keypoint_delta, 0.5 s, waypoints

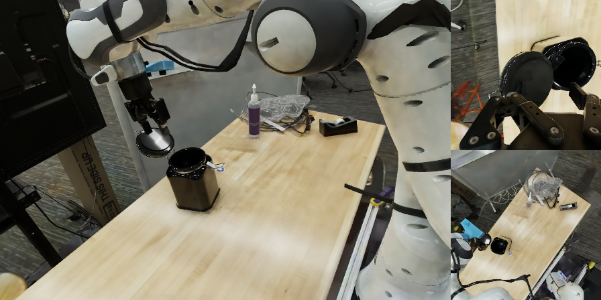R -217 376 629, 20 98 -8, 81 -21 -55, 68. Camera 599, -4 58 81, 100 6 0

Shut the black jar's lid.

R505504499506500496498501501
